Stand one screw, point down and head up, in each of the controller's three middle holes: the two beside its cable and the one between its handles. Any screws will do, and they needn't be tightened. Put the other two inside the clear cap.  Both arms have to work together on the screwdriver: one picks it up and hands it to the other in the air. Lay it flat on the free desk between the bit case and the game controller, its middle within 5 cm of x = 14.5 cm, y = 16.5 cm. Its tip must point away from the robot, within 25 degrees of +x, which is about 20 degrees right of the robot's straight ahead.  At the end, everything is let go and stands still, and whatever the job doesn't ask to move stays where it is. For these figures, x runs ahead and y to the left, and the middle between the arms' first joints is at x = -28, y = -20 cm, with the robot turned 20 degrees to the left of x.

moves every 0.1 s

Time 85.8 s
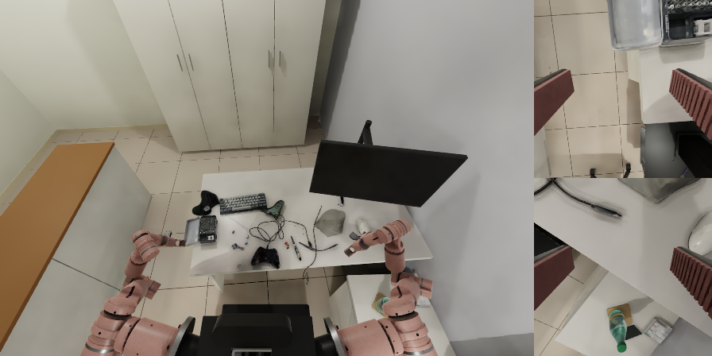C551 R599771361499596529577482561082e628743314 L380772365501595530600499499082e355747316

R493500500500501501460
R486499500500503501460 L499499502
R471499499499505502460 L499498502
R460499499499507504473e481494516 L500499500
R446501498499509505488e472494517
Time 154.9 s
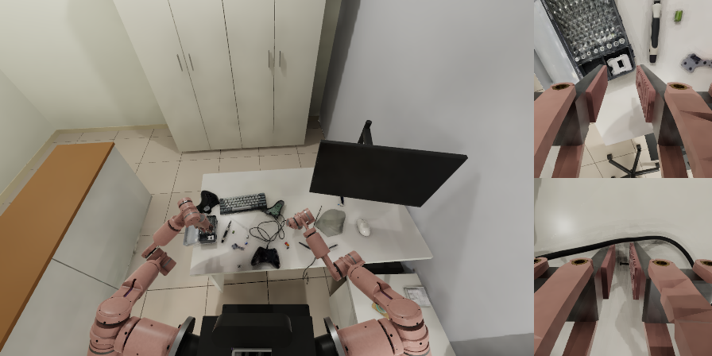C551 R536803408514588545595500469013e566738321 L415774383503599512596500473028e375728338

hold
hold
hold
R500501500
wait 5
R500501499
R500502499
hold
hold
hold
hold
R500500499
R500499498
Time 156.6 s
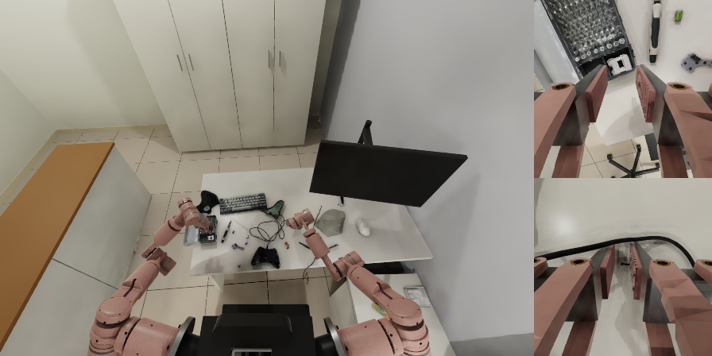C551 R536803408514588545595501469014e566738321 L415774383503599512596500473028e375728338

R501499498
R501499498
hold
hold
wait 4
R501500499
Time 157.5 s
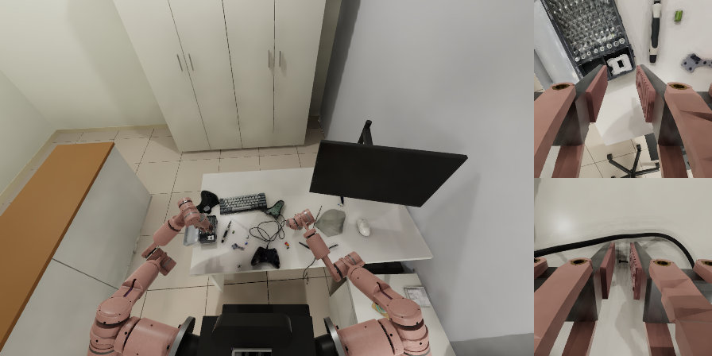C551 R536803407514588545595501469014e566738320 L415774383503599512596500473028e375728338

hold
hold
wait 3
R500500499500500500495
R500500500500500500495
R500500500500500500495
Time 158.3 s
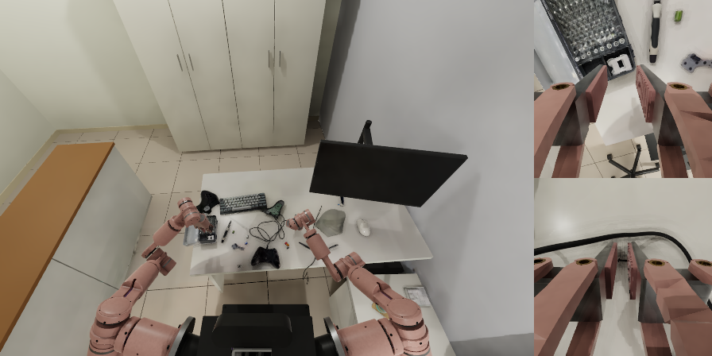C551 R537803407514588545595501469010e566739320 L415774383503599512596500473028e375728338

hold
hold
hold
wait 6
R500500499
R500499498
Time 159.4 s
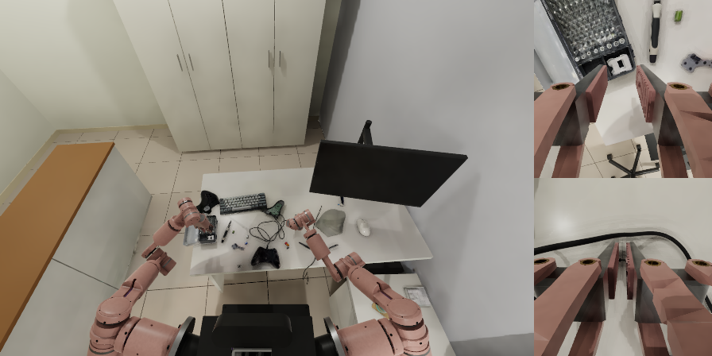C551 R537803406514588545595501469007e566739320 L415774383503599512596500473028e375728338

R501498495
R502497493
R503499489
R504500485
R504500483
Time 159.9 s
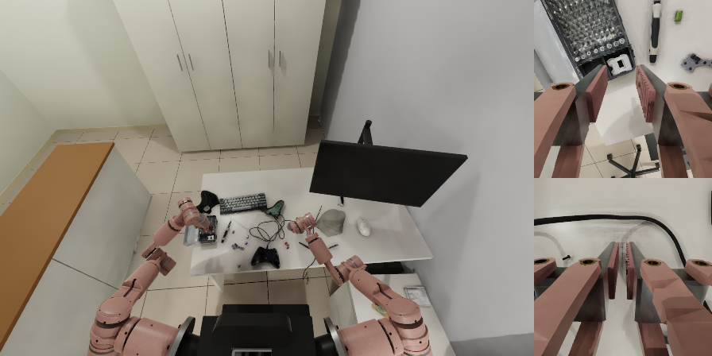C551 R538802401514588545595501469007e569743317 L415774383503599512596500473028e375728338

R504500482
R505501483
R505502484
R503502488
R502503492
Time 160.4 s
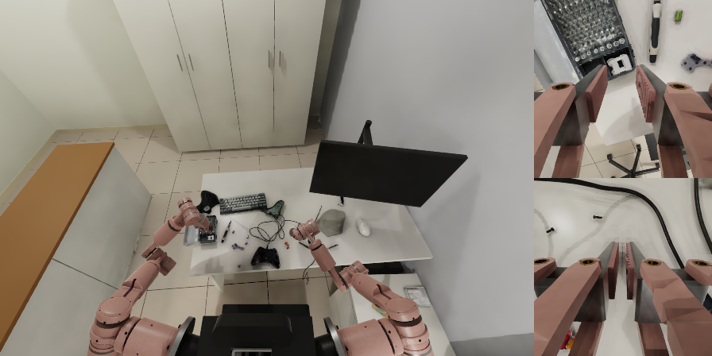C551 R540802394514588545595501469007e572748313 L415774383503599512596500473028e375728338

R501502495
R501502496
R500501497
hold
hold
